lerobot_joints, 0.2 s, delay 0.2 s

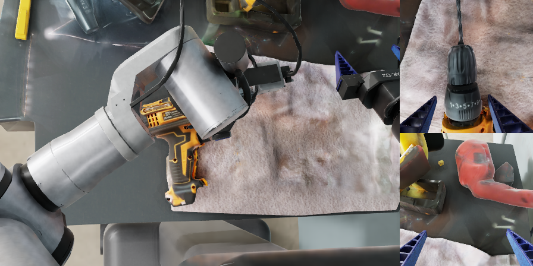R joints 25 -13 8 -134 -12 49 -91, 334 -223 128, 79 11 -61, 14 -99 -1, 103. L joints -24 26 -42 -110 36 83 111, 259 17 48, 5 -36 -93, -98 -22 3, 67. Camera 149 202 846, 7 -19 -98, -2 -98 19
{"right_j1.pos": 24.8, "right_j2.pos": -13.4, "right_j3.pos": 7.7, "right_j4.pos": -134.3, "right_j5.pos": -11.8, "right_j6.pos": 48.7, "right_j7.pos": -91.1, "right_grip.pos": 100, "left_j1.pos": -23.5, "left_j2.pos": 25.5, "left_j3.pos": -42.3, "left_j4.pos": -110.0, "left_j5.pos": 35.7, "left_j6.pos": 83.2, "left_j7.pos": 111.5, "left_grip.pos": 65}

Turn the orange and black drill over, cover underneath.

{"right_j1.pos": 23.8, "right_j2.pos": -14.4, "right_j3.pos": 7.7, "right_j4.pos": -135.3, "right_j5.pos": -17.8, "right_j6.pos": 53.5, "right_j7.pos": -82.0, "right_grip.pos": 62, "left_j1.pos": -24.7, "left_j2.pos": 26.6, "left_j3.pos": -40.5, "left_j4.pos": -115.7, "left_j5.pos": 38.0, "left_j6.pos": 89.0, "left_j7.pos": 109.0, "left_grip.pos": 66}
